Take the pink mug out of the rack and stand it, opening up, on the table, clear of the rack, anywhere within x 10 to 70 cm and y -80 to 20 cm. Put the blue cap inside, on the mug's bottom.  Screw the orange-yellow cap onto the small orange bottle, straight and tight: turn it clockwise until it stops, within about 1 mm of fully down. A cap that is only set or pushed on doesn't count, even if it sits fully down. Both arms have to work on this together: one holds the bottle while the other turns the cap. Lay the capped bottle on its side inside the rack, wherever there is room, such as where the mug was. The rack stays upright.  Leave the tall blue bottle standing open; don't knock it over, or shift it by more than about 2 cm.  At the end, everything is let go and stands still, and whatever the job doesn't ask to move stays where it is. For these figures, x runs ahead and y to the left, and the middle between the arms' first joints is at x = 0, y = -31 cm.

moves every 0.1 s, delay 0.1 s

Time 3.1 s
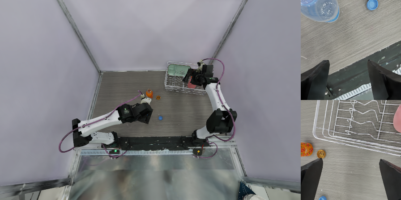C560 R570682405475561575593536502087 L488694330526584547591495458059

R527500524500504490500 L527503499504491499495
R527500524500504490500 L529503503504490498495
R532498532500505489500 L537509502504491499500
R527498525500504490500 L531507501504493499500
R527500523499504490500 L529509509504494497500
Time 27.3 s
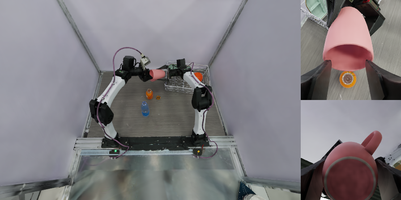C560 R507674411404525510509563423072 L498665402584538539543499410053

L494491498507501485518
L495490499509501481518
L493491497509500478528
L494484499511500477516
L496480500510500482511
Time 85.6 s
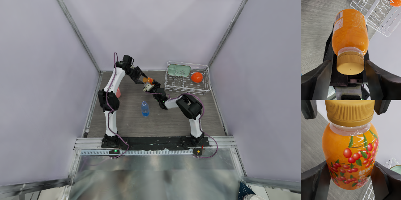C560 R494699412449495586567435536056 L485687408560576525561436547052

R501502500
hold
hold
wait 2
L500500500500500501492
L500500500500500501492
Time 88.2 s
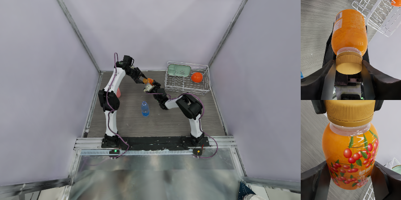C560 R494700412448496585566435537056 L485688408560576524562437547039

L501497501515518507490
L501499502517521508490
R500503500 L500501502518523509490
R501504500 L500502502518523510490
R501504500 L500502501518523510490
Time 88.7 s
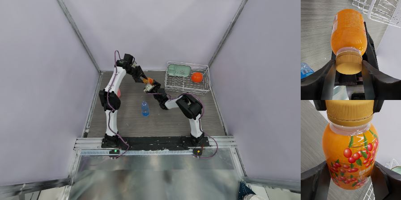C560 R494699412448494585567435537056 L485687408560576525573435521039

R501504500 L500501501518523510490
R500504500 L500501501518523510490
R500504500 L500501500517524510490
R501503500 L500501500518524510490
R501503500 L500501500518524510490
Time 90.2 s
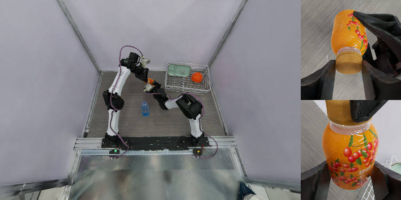C560 R495701412450497586566434536056 L488687408559577525567472431039

R497497499 L497496495525531514490
R497497499 L496496495526531514490
R498497499 L497496497520524511490
R498497499 L497495498514517508490
R499497500 L498495499510511505490
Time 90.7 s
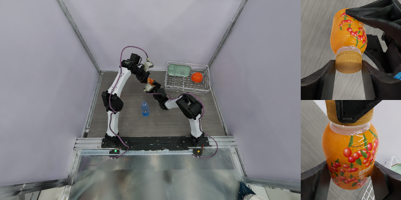C560 R494701412449497586566434537056 L488687407557578526547494412039

R499497500 L498495499508508504490
R499497500 L498495499507507504490
R499498500 L498495499506507504490
R499498500 L498495499506506503490
R499498500 L498496499505505503490
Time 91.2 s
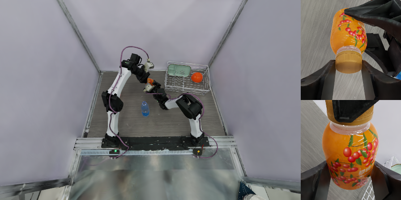C560 R494700412449496586566434536056 L488687407557578526543498410039

R499498500 L498496499504504502490
L498498500503503502490
R499502500 L498501500
R499503500 L498502500
R499503500 L498502500
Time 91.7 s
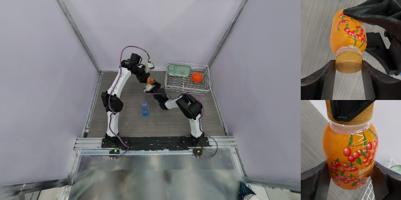C560 R494699412449494586567435536056 L488686407557578527539503408039

R500503500 L498502500
R500503500 L499502500
R500503500
R501502500
R501502500
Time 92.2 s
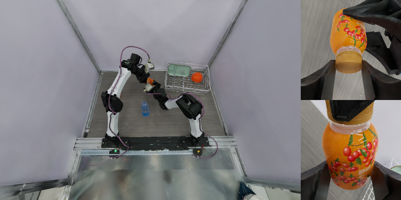C560 R494699412448495585566435536056 L488686407556578526538504408039

hold
hold
L500499500499499499514
L500499500499499499512
L501499500499498499509
R503496501502503499490 L503499499497496497500
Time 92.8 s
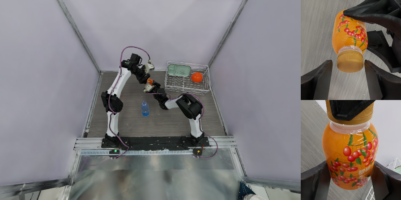C560 R493701412447497585566436539056 L487686407556579527535507407050

R503494501502503500490 L503499498496496497500
R502493501503502500490 L502499499496496497500
R511501504500502497490 L496490496496496497500
R521508508498503495490 L489481493497497497500
R538496513495503490490 L478467490498498498500
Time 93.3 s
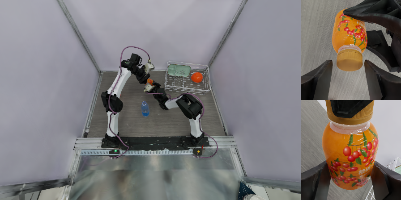C560 R494702412447498585565436539056 L487686406555579527536506407050

R551482515491503487490 L469459487498499498500
R553472511490501486490 L475469488498500498500
R547466506491499487490 L486494489494502499500
R538475503491497487490 L497521491489503502500
R523492501491496488490 L502522494491503502500
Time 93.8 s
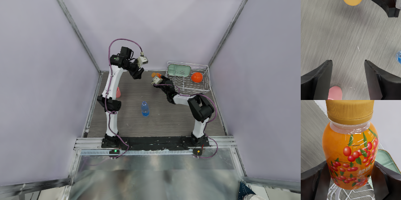C560 R515693420455510589562432539056 L478669404556575533541509409050

R524501499489496488490 L504518499494503501500
R529501499489496488490 L504515500495503500500
R538493501490497488490 L504515501495502500500
R533486502494498490490 L503512501496502500500
R532485500495498491490 L502504501
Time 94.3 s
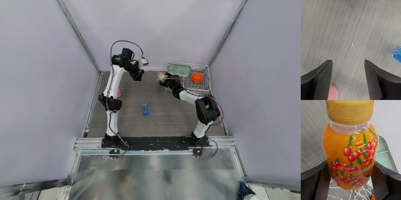C560 R528694422457528586552430549056 L478674403556578527539503408050

R531491498494497490490 L501495500
R536495498492496489490 L501491500503500499500
R531494498494497491490 L500494500
R534492499494497491490 L500496500
R532493497494497490490 L500496500
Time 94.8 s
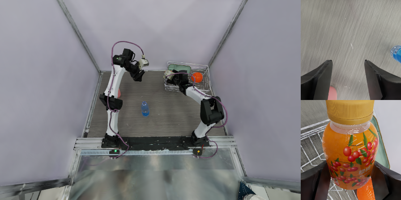C560 R544694424463540584546429554056 L478675404556579525538502408050

R536493498493496489490 L500496500
R529493498495496491490 L500496500
R532494498494497491490 L500496500
R532496497493496491490 L500496500
R537497498492496490490 L499496500
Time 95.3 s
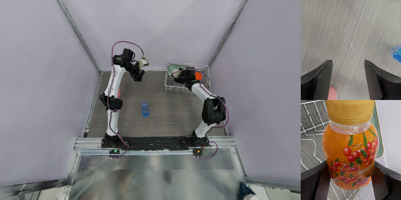C560 R559693425469550581539429559056 L478675404556579525538502408050

R529499498493496491490 L500497500
R532505498491497491490 L499497499
R531511498489496490490
R536513500488496490490
R530513499489497491490 L500504501
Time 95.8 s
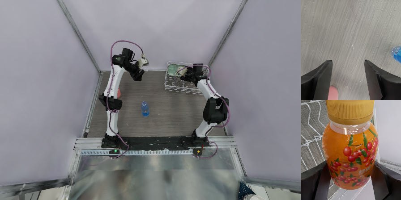C560 R573690426476558578532429563056 L478673403557578527538504408050

R532513498489497491490 L500506501
R531513498488496491490 L500506501
R537511500488497490490 L500506501
R531511499490497492490 L500506501
R533516496488497492490 L500506501
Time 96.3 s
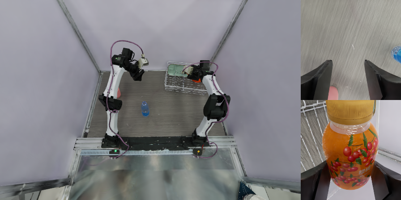C560 R589691428484567573525432569056 L478673403557577527538504408050

R533521496486497492490 L499505501
R538522498485497491490 L500505501
R529521497487498492490 L500504501
R524532493484498494490 L500504501
R516541493482497496490 L500504501
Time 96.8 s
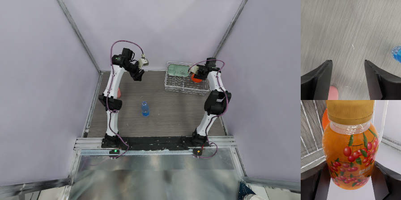C560 R604695429491576565520437576056 L478673403557578527538504408050

R514548495481497497490 L500503501
R510543494483498499490
R506545490483498500490
R503542491484498501490 L499496499
R500540493485498501490 L500494499
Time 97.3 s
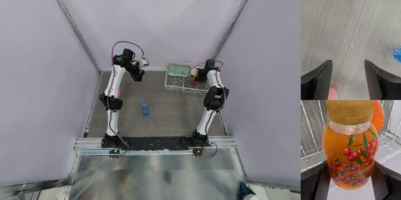C560 R608709429492586551517451585056 L478676404556579526538503408050

R498539493486498502490 L500495499
R498536491488498502490 L500496499
R497530491490498501490 L500498499
R497524492493498501490 L500498499
R497522493494499501490 L500498499
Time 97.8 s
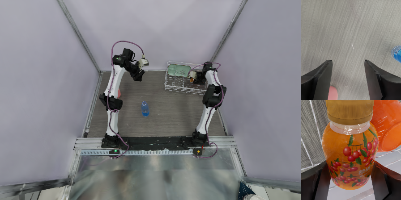C560 R608720429491590542518460590056 L478675404556578526539503408050

R497519493494499501490
R497521493494498501490
R497524492494498501490
R497524492495499501490
R497525492495499501490
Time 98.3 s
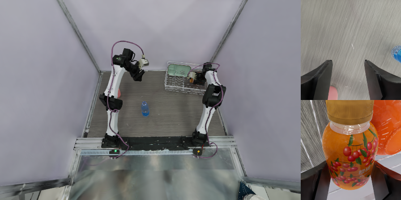C560 R609723429491591541518461590056 L478675404556578526539503408050

R497525492495498501490
R497521493495498501490
R497519493495498501490
R497518492495498501490 L500498500
R497518491494499501490 L500497500
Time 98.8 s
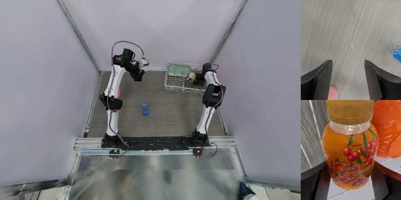C560 R609725429491591541518461590056 L478675404556579526539503408050

R497518491494499501490 L500498500
R497516491494499501490
R497512492495499501490
R497506494497499501490
R498503495
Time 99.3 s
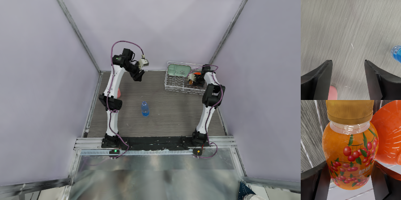C560 R608728428490592539517463591056 L478674403556578526539503408050

R498503495
R498503495
R498503495
R498503495
R498503495
R498503495
R498503496
R498502496
R498502496
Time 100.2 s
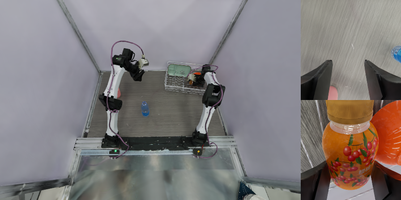C560 R608728428490592539516463592056 L478674403556578527539504408050

R498502496
R498502497
R498502497
R498502497
R499502497
R499502497
R499502498
R499502498
R499502498
R499502498
R499502499
R499501499
R499501499
R499502499
hold
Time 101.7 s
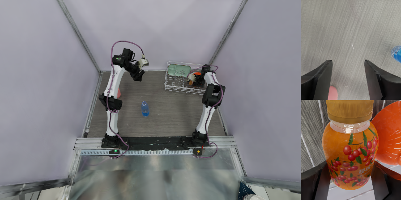C560 R608728427490592538516464592056 L478674403556578527539504408050

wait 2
R499501499500500500525
R499501499500500500525
R500501500500500500523
R505492511505500497500
R507485518508499496500
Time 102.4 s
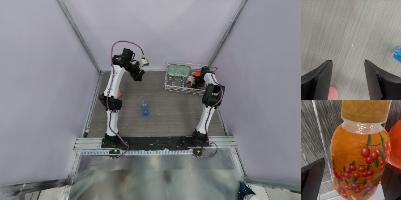C560 R606733422487594530518472594080 L478674403556578527539504408050

R507484519508499496500
R507485518508499496500
R507476513508499496500
R507471503506499497500
R506455493506500497500
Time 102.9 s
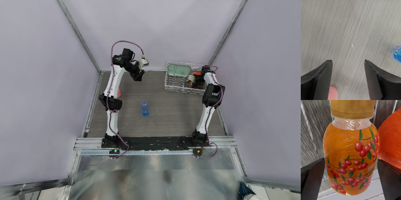C560 R607730425487593534518468593080 L478674403556578527539504408050

R506437488508500496500
R503418489515500495500
R502430490514499496500
R500434491516499495500
R499445494516499495500
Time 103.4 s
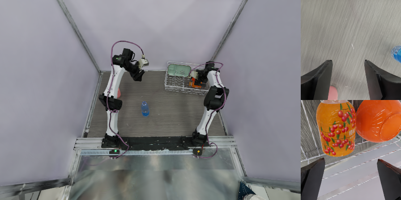C560 R608711424490588546517456588080 L478674403556578527539504408050

R498447495518499496500
R498457498515499496500
R499466501512499497500
R500479502507499498500
R500491500503500499500
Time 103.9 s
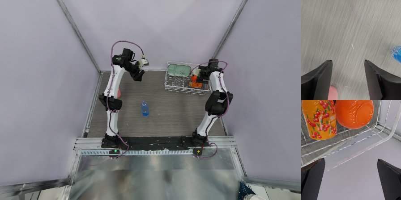C560 R607697423493581559515443581080 L478674403556578527539504408050

R499494498
R499494498
R500494498
R500494498
R500493499
R500493499
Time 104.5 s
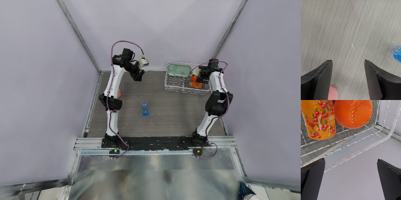C560 R607697423493580559515442580080 L478674403556578527539504408050

R501496500
hold
R500502500
R500503500
R501503500
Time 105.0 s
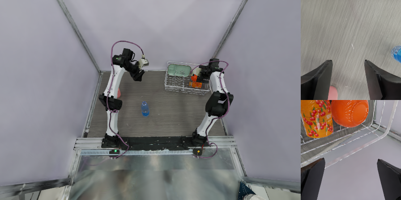C560 R607695423494579561515441579080 L478674403556578527539504408050

R501503500
R501503500
R500502500
R500502500
R500502500
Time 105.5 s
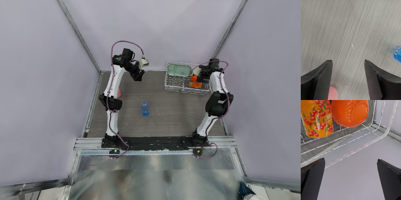C560 R607695423494579561515441579080 L478674403556578527539504408050

R500502500
R500502500
R501502500
R500502500
R500502500
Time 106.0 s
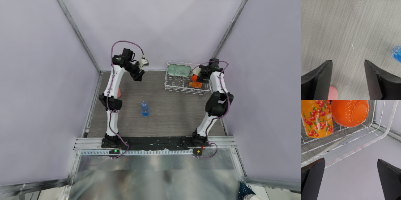C560 R607695423494579561515441579080 L478674403556578527539504408050

R500502500
hold
R500502500
hold
hold
R500502500
done
